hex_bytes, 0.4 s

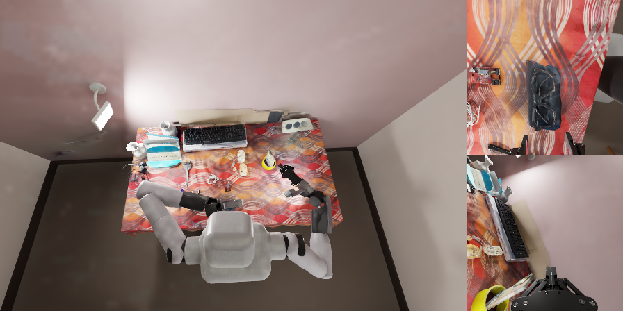R 251 1024 354, -68 1 74, 42 -82 39, 0. L -124 1217 134, -8 99 7, 21 9 -97, 66. Camera 1300, -1 93 38, 100 1 0

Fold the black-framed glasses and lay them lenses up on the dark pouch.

800800800800800800FFF80E7FD7EF7F68057F80ED
